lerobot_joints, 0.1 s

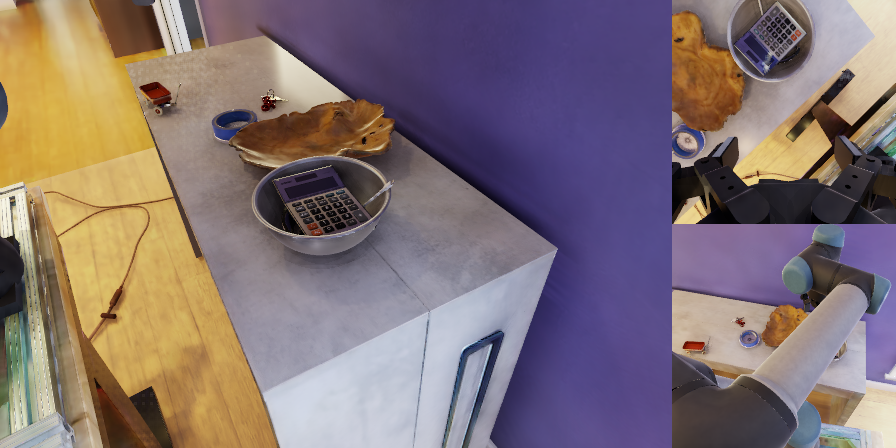R joints -205 -116 120 -94 -89 23, 336 -5 346, 1 1 -100, -74 -67 -2, 85. Camera 223 -538 440, 37 67 -64, 85 -52 -6
{"j1.pos": -205.2, "j2.pos": -115.9, "j3.pos": 120.0, "j4.pos": -94.2, "j5.pos": -89.0, "j6.pos": 22.5, "grip.pos": 100}

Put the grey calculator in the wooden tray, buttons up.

{"j1.pos": -209.9, "j2.pos": -112.3, "j3.pos": 129.7, "j4.pos": -110.9, "j5.pos": -86.6, "j6.pos": 39.3, "grip.pos": 100}
